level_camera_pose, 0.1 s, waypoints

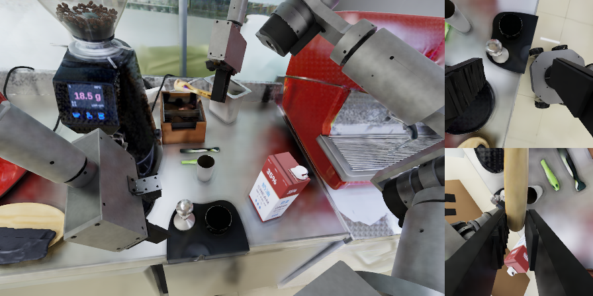R 33 309 498, -11 84 -53, 42 52 74, 17. L -70 368 181, 40 90 17, 38 0 -92, 72. Base. Head -30 48. Camera 574, 10 71 70, 99 -14 0
R508577375489584447542552574017 L482592295540590517538500408072 B500500500 E500500

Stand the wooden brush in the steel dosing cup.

R506584362472557422574564521000 L483592295541590516539499408072 E504500
